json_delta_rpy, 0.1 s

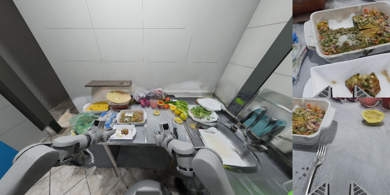R 432 -60 126, 73 16 -67, 21 -98 0, 25. L 457 277 126, 73 -17 -67, -24 -97 -1, 26. Base. Camera 57 25 680, 84 -1 -54, 0 -100 1

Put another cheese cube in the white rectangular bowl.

{"right": {"grip": 0.22}, "left": {"position": {"x": -15.3, "y": 9.7, "z": 6.3}, "rotation": {"roll": 0.0, "pitch": -0.9, "yaw": 1.0}}}
